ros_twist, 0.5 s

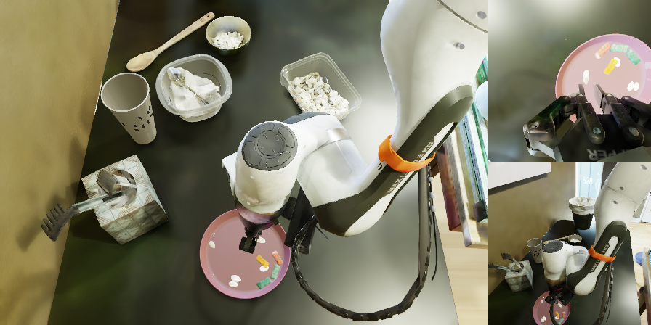R 536 309 46, 3 3 -100, 25 97 4, 23. Camera 537 537 817, 4 -45 -89, -100 -8 0

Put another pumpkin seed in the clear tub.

twist: {linear: {x: -0.019, y: 0.010, z: -0.035}, angular: {x: 0.01, y: 0.00, z: 0.05}}
gripper: {position: 0.024}
